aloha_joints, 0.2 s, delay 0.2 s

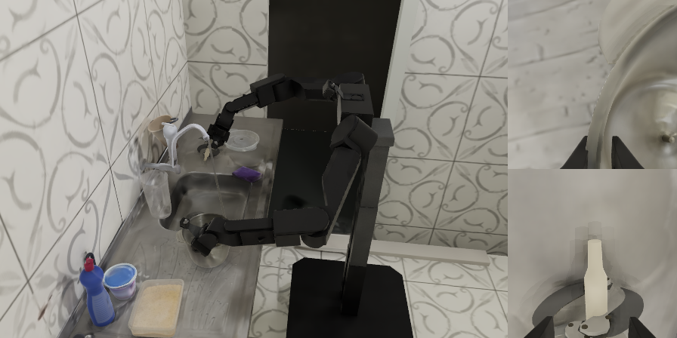R joints -74 28 87 -60 -30 43 54, 609 -216 117, 42 -15 -90, 91 3 42, 38. L joints 38 -59 -38 63 73 -21 -50, 515 476 122, 53 -26 -81, -25 -96 15, 11. Camera 161 1562 1226, 11 -82 -56, -99 -14 0
[0.662, -1.028, -0.671, 1.104, 1.276, -0.373, -0.876, 0.11, -1.294, 0.483, 1.524, -1.049, -0.528, 0.754, 0.938, 0.38]

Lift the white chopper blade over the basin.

[0.656, -1.057, -0.664, 1.138, 1.298, -0.372, -0.894, 0.45, -1.280, 0.440, 1.553, -0.947, -0.472, 0.759, 0.851, 0.30]
